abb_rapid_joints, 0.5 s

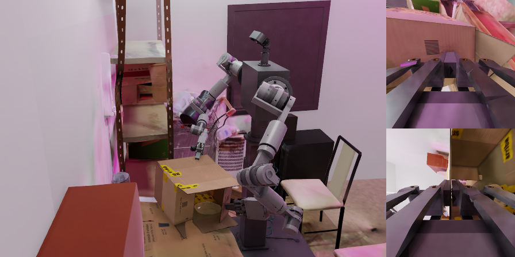R joints 130 -79 -153 -81 27 -3 98, 318 140 286, 25 97 -5, 12 -8 -99, 2. L joints 62 44 63 -92 87 103 -53, 194 392 144, 65 -68 -33, -18 29 -94, 0. Camera 514 1774 1060, -10 -93 -34, -99 11 0
T_ROB_R: MoveAbsJ [130.4,-78.5,-152.9,-81.4,26.6,-2.8,97.9], vmax, fine, tool0;
T_ROB_R: g_MoveTo 2.4;
T_ROB_L: MoveAbsJ [61.6,43.8,63.4,-92.3,86.6,103.1,-52.6], vmax, fine, tool0;
T_ROB_L: g_MoveTo 0.0;

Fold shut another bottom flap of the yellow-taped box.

T_ROB_R: MoveAbsJ [130.4,-78.5,-152.9,-81.3,26.6,-2.6,97.8], vmax, fine, tool0;
T_ROB_R: g_MoveTo 0.0;
T_ROB_L: MoveAbsJ [57.4,42.1,63.8,-96.7,87.0,100.1,-51.2], vmax, fine, tool0;
